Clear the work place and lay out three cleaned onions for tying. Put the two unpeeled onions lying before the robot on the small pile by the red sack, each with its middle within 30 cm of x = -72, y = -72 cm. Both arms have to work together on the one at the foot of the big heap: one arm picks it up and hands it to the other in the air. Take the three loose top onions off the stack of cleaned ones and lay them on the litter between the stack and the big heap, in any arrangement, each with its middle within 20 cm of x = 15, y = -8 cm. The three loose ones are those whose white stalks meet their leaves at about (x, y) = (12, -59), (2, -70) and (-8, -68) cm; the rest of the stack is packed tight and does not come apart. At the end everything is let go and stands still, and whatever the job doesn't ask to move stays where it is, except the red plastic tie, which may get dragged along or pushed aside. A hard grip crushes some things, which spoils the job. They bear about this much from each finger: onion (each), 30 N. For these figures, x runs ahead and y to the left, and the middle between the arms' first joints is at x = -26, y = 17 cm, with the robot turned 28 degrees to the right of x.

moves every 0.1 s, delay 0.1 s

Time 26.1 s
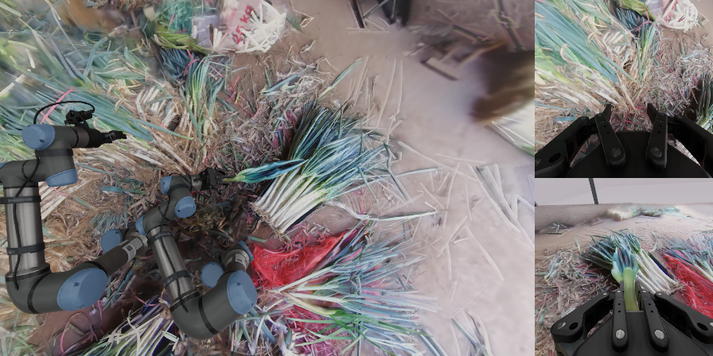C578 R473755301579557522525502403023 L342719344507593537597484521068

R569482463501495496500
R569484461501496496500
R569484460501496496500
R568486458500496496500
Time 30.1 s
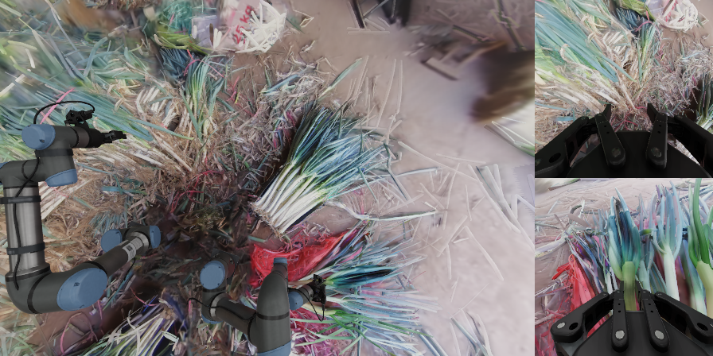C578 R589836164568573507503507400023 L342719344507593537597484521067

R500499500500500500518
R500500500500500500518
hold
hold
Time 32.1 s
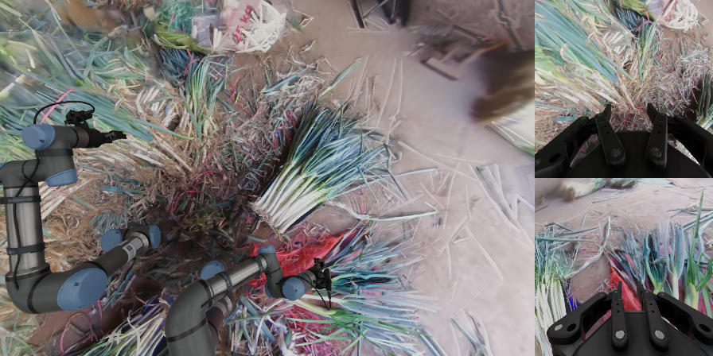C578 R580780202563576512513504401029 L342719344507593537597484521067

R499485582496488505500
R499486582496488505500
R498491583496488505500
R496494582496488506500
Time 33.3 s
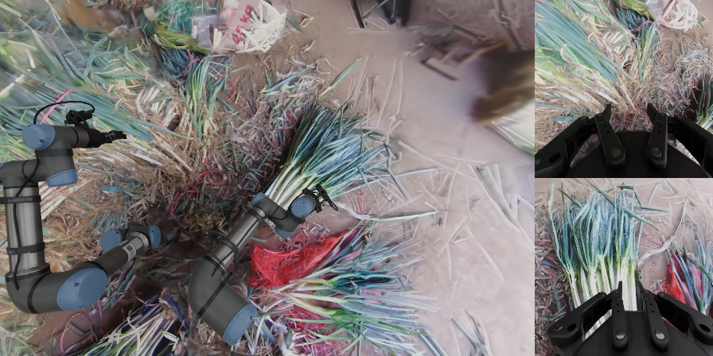C578 R567783290537590524558498418029 L342719344507593537597484521067

R467536568495487506500
R465537566495487505500
R464541564495487505500
R463542563496487505500
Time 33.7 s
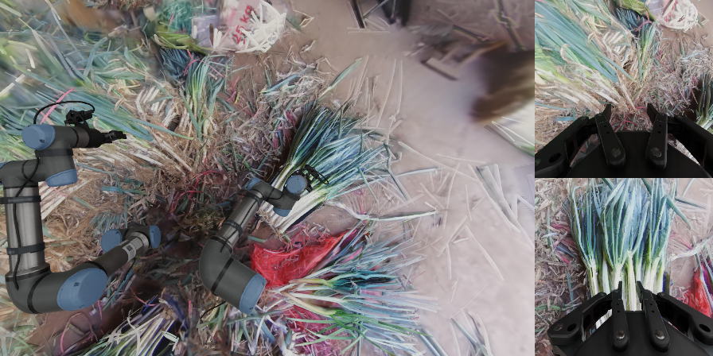C578 R555796314527593524571498429029 L342719344507593537597484521067

R465541556496488506500
R466539551497489505500
R475530537497492504500
R481522527498495502500
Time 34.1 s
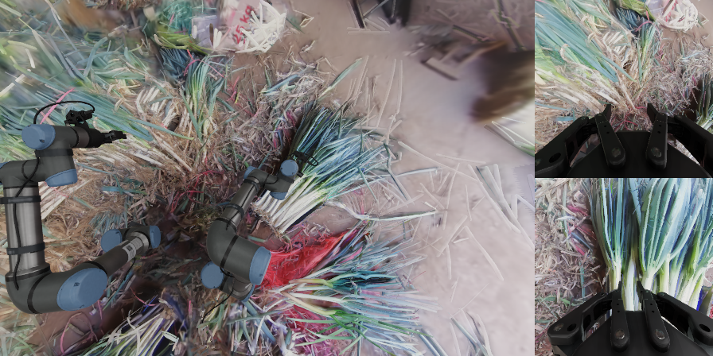C578 R543810333518596523580500439029 L342719344507593537597484521067

R492510512499498501500
R495506505
hold
hold
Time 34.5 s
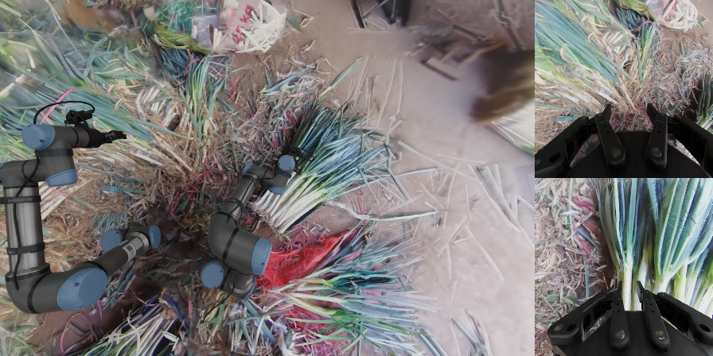C578 R541812336517596523581500441029 L342719344507593537597484521067

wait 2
R502511502
R504519504
R506530506
R507533506
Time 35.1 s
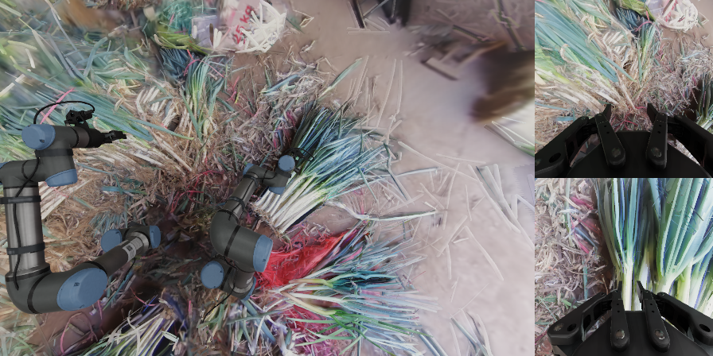C578 R542818337516596522581500441029 L342719344507593537597484521067

R507536507
R507535507
R505527506
R504520504
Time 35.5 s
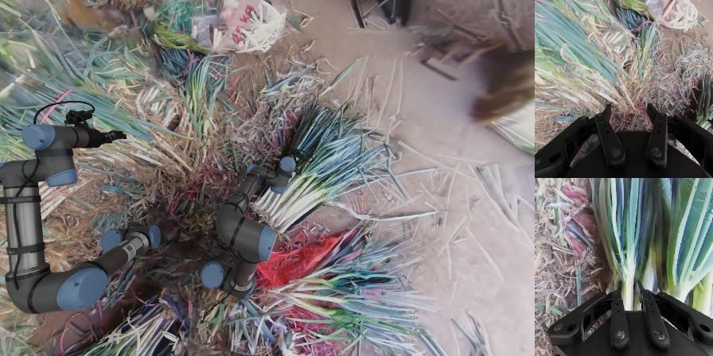C578 R544830340516596522581500441029 L342719344507593537597484521067

R503513503
R503512503
R502506502
R501502501
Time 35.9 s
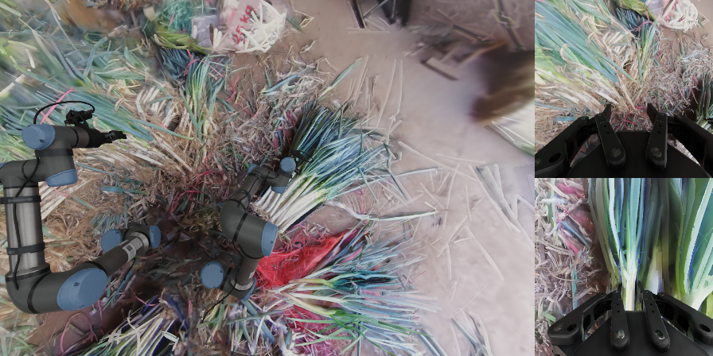C578 R545835340516596522581500441029 L342719344507593537597484521067

hold
hold
R502500500500500500486
R502501500500500500486
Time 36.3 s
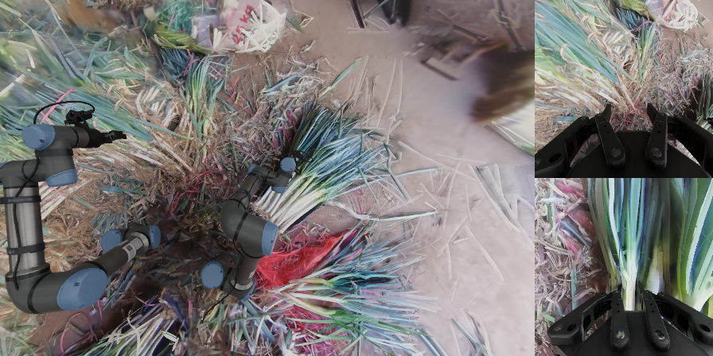C578 R545835340516596522581500441028 L342719344507593537597484521067

R502501500500500500487
hold
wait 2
R498492500503500498500
R496484500507500495500
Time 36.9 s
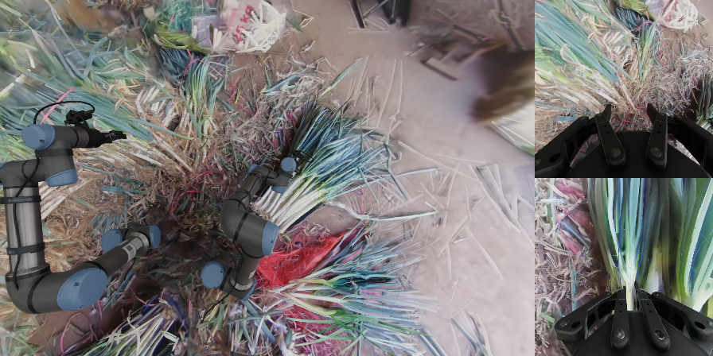C578 R546835341517596523581500441015 L342719344507593537597484521067

R492470501512500491500
R491462503515500488500
R489457503517500487500
R490457503517500488500
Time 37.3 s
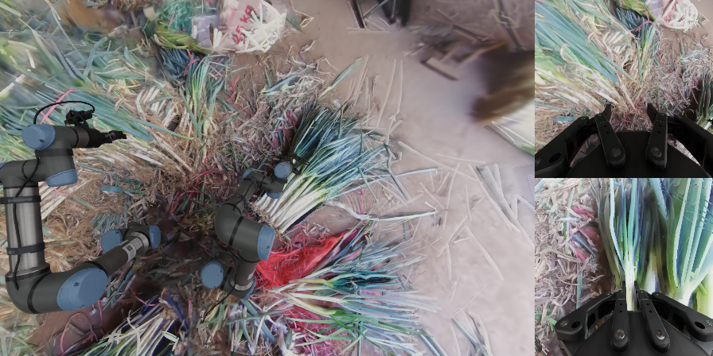C578 R543823341529588538581500441015 L342719344507593537597484521067

R491463502515500490500
R492469502512500491500
R495482501507500495500
R497490501503500498500
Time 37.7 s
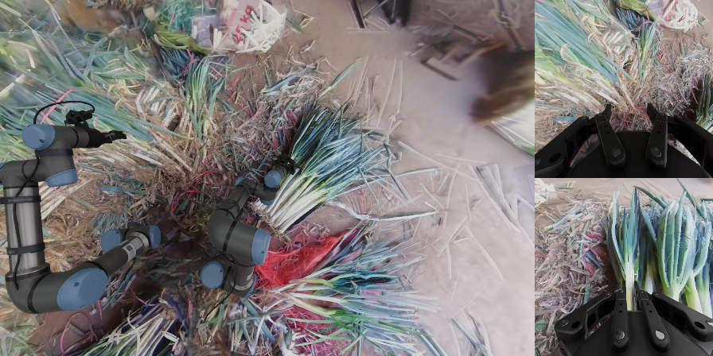C578 R540813341538577551581500441015 L342719344507593537597484521067

R500497501
R500497501
R500497501
R500498500
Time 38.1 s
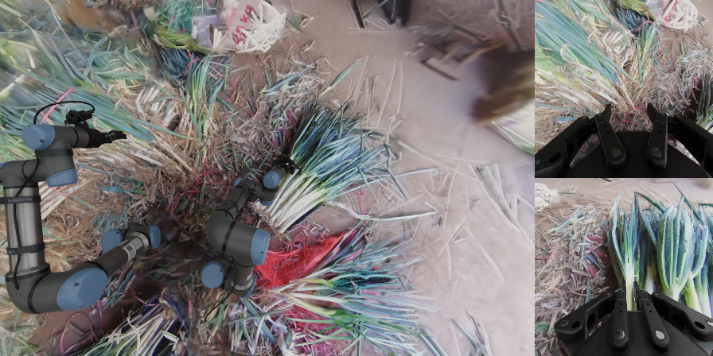C578 R540813341538577552581500441015 L342719344507593537597484521067

R500498500
hold
hold
hold
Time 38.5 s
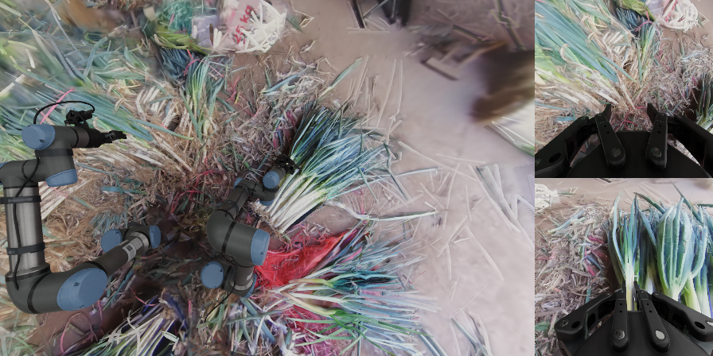C578 R540812341538577552581500441015 L342719344507593537597484521067

hold
R488499500500499501500
R477499499
R454498498501497503500
R441498496502497505500
R425496496502496506500
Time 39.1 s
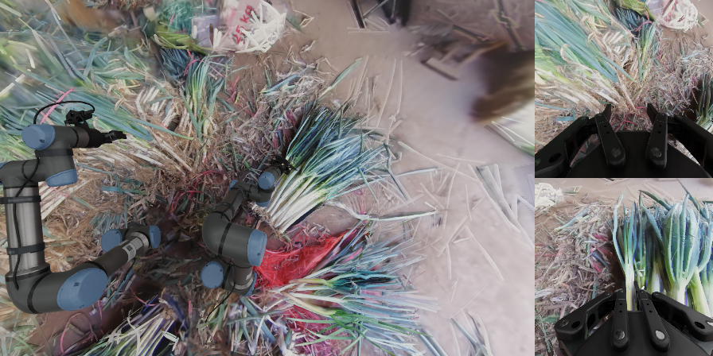C578 R526812340534578553582503443015 L342719344507593537597484521067

R421496496502496506500
R418497496501495506500
R419497495502495507500
R418500495502496507500
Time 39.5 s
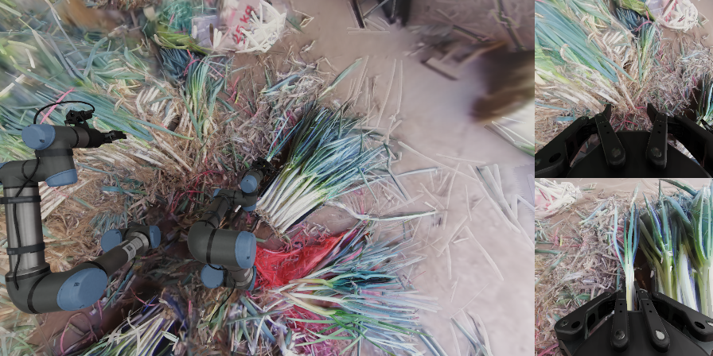C578 R498810339524579556585511448015 L342719344507593537597484521067

R418503495502496507500
R419510496502496507500
R420514496503496508500
R422521496503497508500
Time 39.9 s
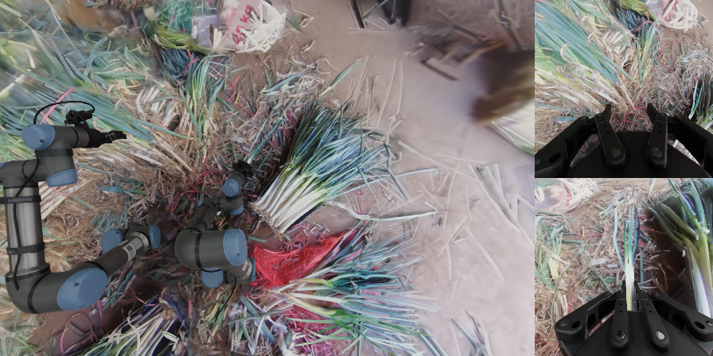C578 R468813337514579560586521453015 L342719344507593537597484521067

R424527495503497509500
R429535495503498509500
R433539495504498509500
R439546496504499509500
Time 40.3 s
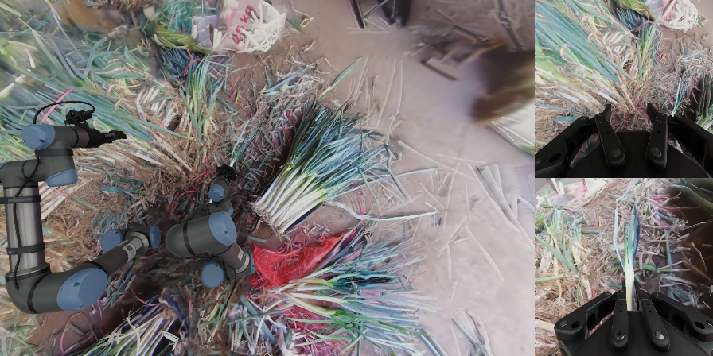C578 R442823336504577564584533456015 L342719344507593537597484521067

R442550496504499510500
R450554497503499509500
R456552497503499509500
R469541498503500506500
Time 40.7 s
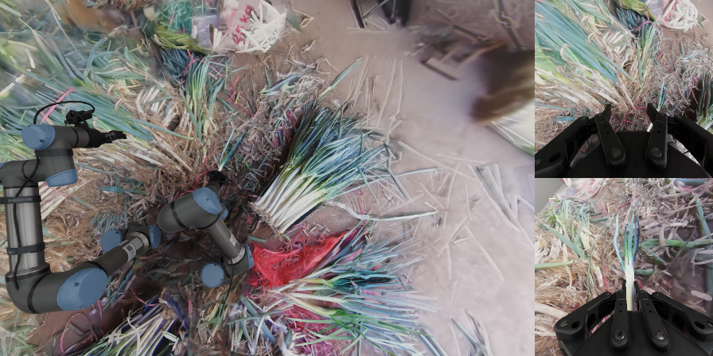C578 R423841335494573568580544459015 L342719344507593537597484521067

R477531498502500505500
R489515499
R495508500
R499501500500500500515
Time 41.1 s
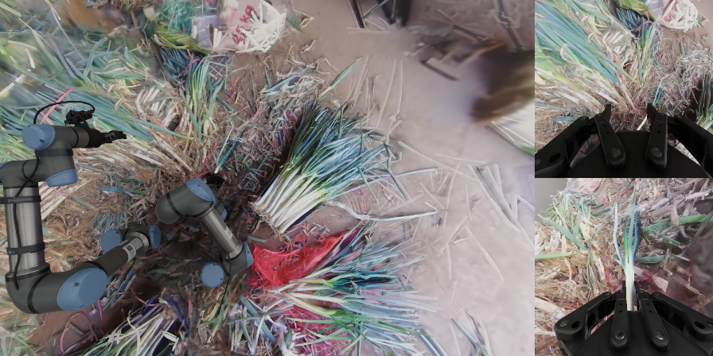C578 R417848334491572569578549460015 L342719344507593537597484521067

R500501500500500500515
R500501499500500500515
hold
hold
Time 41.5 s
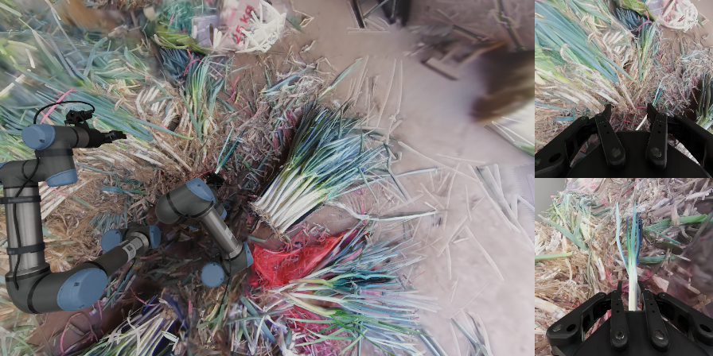C578 R417848334491571569578549460030 L342719344507593537597484521067

hold
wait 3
R501492493
R502483487
R508471479
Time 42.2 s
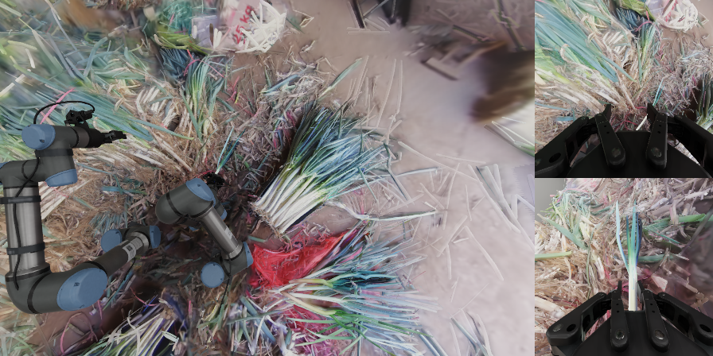C578 R417847332491572569578548460030 L342719344507593537597484521067

R512466477500501499500
R528464478498502498500
R540463481498503497500
R557463485497503496500
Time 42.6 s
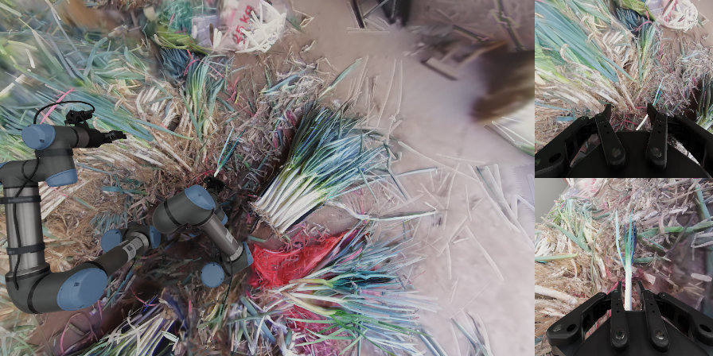C578 R426834324494573568578546458030 L342719344507593537597484521067

R563463485497504495500
R569463486496504494500
R569463485496505494500
R570465486496504494500
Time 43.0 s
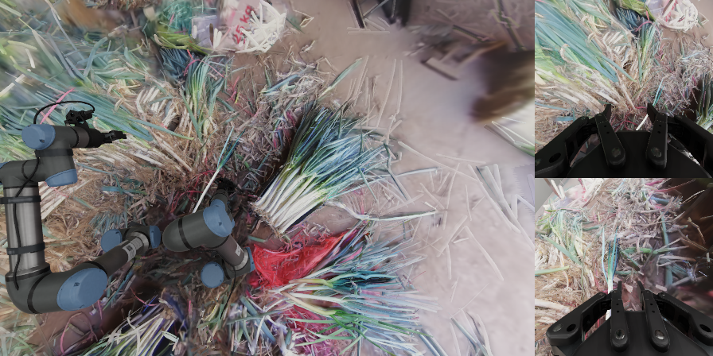C578 R449822318502577564579538452030 L342719344507593537597484521067

R570466487496505494500
R573470488496504494500
R574473490496505494500
R576479491496505494500
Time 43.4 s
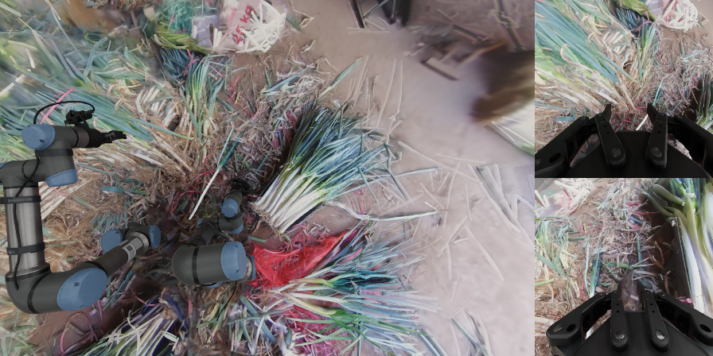C578 R475811314511580559579529446030 L342719344507593537597484521067

R576482492496505494500
R578487493496504494500
R579489494496504494500
R579494496496505494500
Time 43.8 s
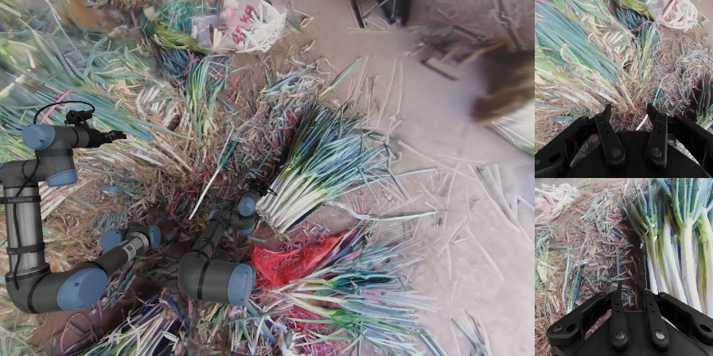C578 R503806311521581554577520440030 L342719344507593537597484521067

R579497496496505494500
R579502497495505494500
R579504498495504494500
R578507499495504494500
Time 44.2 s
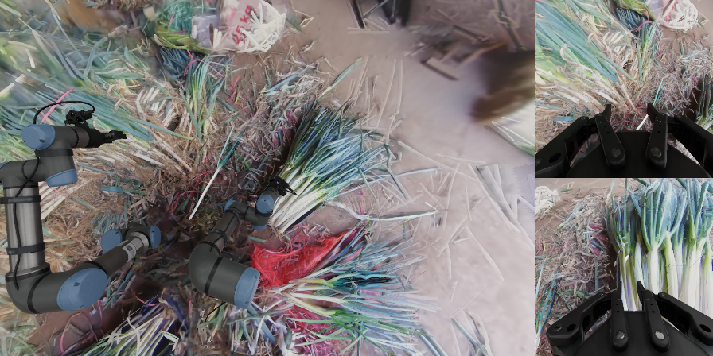C578 R532806310530582548575511435030 L342719344507593537597484521067

R579508499496504494500
R572508499496504495500
R566507499497504495500
R547505499497503496500
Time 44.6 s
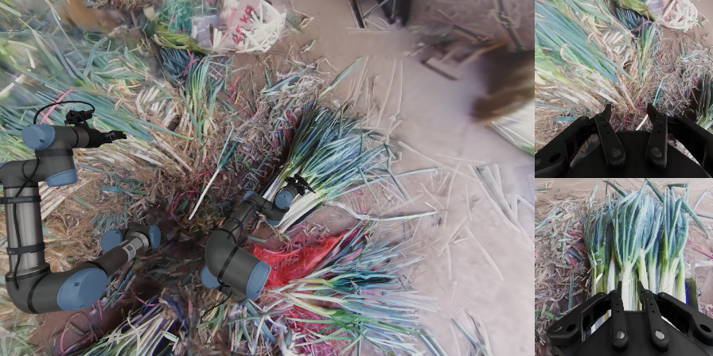C578 R558808310537582543572503431030 L342719344507593537597484521067

R535504499498503497500
R517501499
R508500499
hold
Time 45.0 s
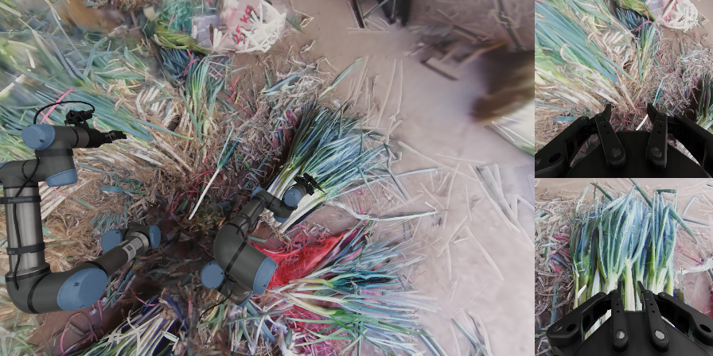C578 R566810310540582541571500429030 L342719344507593537597484521067

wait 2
R504507503
R508514507
R513524512
R514528514
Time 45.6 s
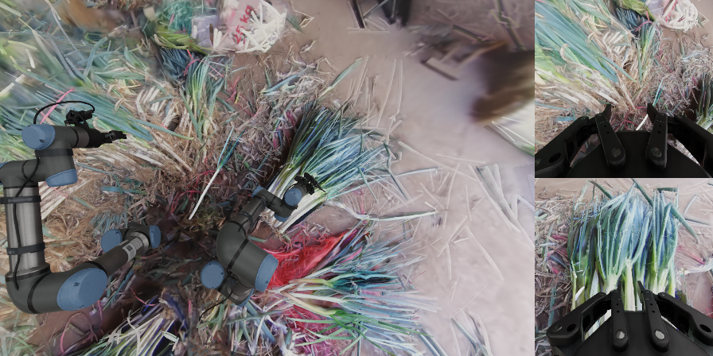C578 R569814312541582540571500429030 L342719344507593537597484521067

R515530515
R514528514
R511522510
R508517508
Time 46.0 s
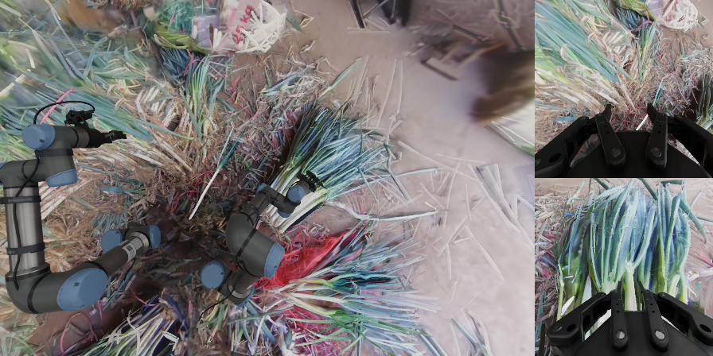C578 R573824317541582540571500429030 L342719344507593537597484521067

R506511505
R506509505
R503505502
R502503501
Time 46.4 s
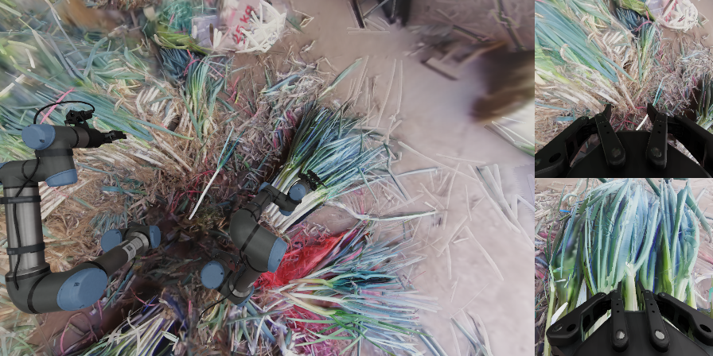C578 R575827319541582540571500429030 L342719344507593537597484521067

hold
hold
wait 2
R501501501500499500482
R501502501500499500482
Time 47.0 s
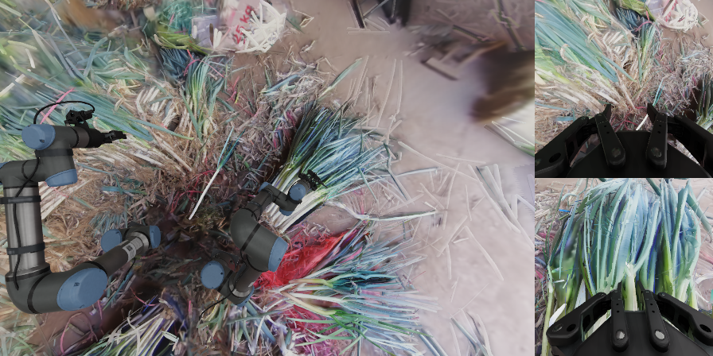C578 R575827319541582540571500429030 L342719344507593537597484521067

R501501501500500500483
hold
hold
hold
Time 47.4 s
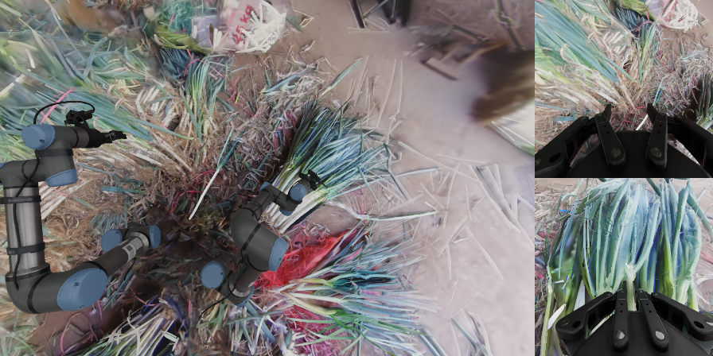C578 R576828319541582541571500429013 L342719344507593537597484521067

R498492500
R497483500
R495468500
R494458501
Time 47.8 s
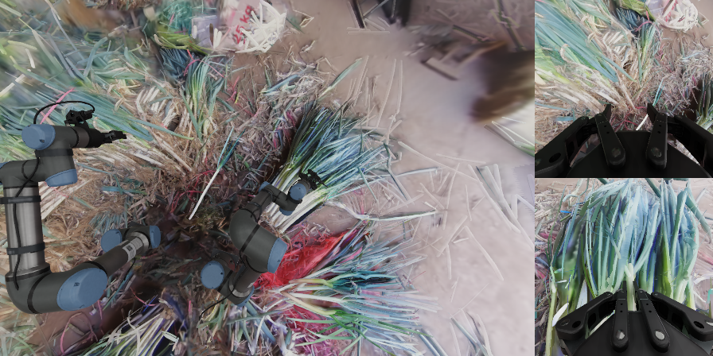C578 R575823319540582540571500429013 L342719344507593537597484521067

R493452501
R493451501
R494460500
R496468500
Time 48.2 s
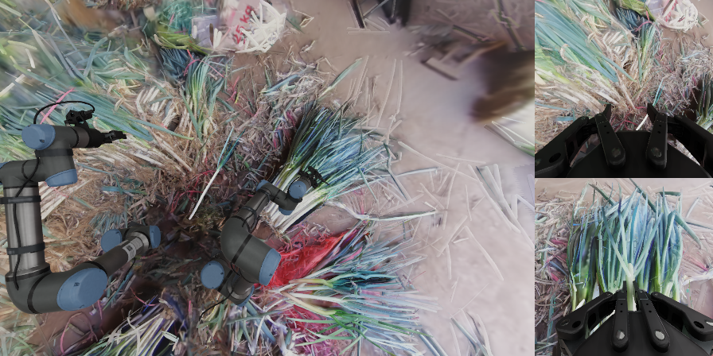C578 R572807319540582540571500429013 L342719344507593537597484521067

R498482501
R499490501
R500497501
R500497500
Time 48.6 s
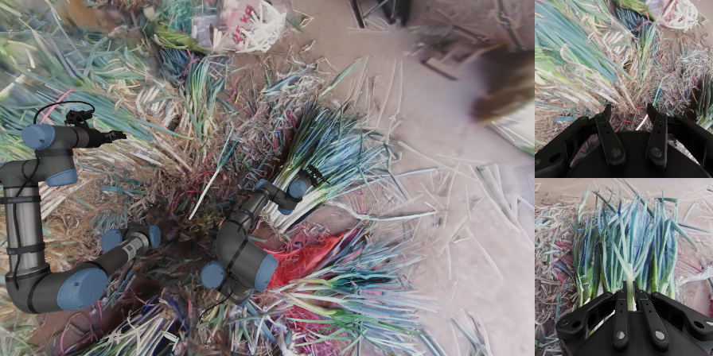C578 R572803319540582540571500429013 L342719344507593537597484521067

R500497500
R500497500
R500498500
hold
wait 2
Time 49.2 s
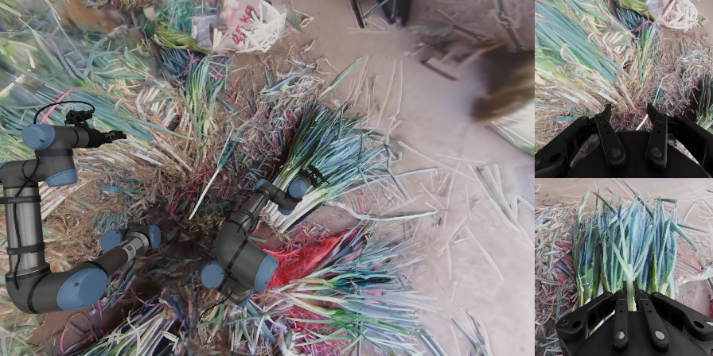C578 R572803319540582540571500429013 L342719344507593537597484521067

hold
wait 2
R489500500499499499500
R478500499498498498500
R457500499496496497500
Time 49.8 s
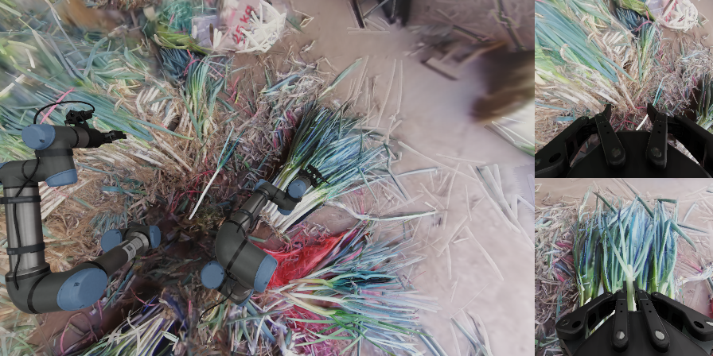C578 R568803319541582540571498430013 L342719344507593537597484521067

R446499498496496496500
R431499498495495495500
R427499497494495495500
R423499497493494495500
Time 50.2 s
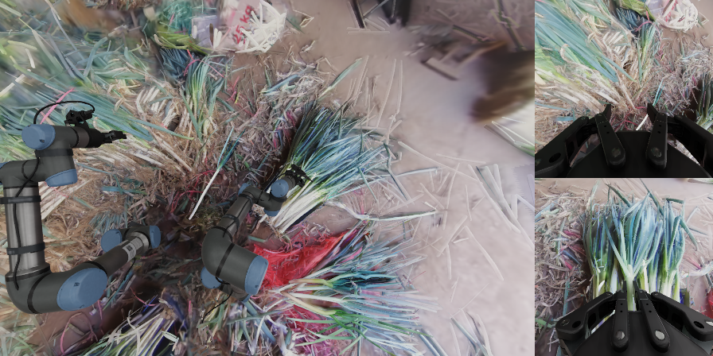C578 R546803318543582537575490435013 L342719344507593537597484521067

R423500497493494495500
R423500497494494495500
R423501497494494495500
R423503496494494495500
